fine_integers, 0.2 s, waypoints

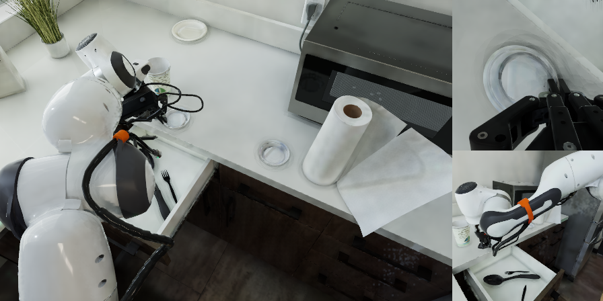R 625 421 16, 26 -32 -91, -60 69 -41, 6. Camera 149 -121 799, 50 31 -81, 53 -85 0
62451,42148,1565,-10253,27557,-5966,632

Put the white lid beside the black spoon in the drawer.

62643,42352,2008,-10237,27539,-5944,646
